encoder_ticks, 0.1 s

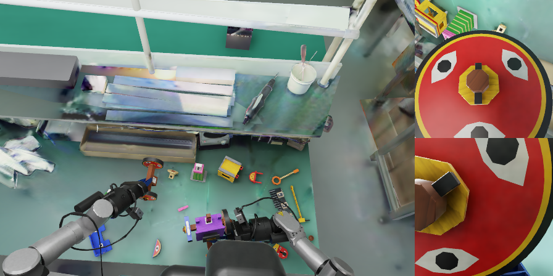R joints -23 -39 47 -79 37 -69 9, 211 30 213, -20 98 6, 75 19 -64, 21. L joints -11 95 -41 -115 148 -2 -57, 421 297 229, 69 -41 -60, 5 85 -52, 22. Camera 57 56 1356, 45 1 -89, 6 -100 2
1788,1609,2588,1149,2467,1265,2148,21,1921,3130,1581,735,3736,2026,1396,22

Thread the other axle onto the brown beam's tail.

1780,1620,2581,1168,2471,1254,2126,6,2110,3116,1822,715,3749,2126,1380,7
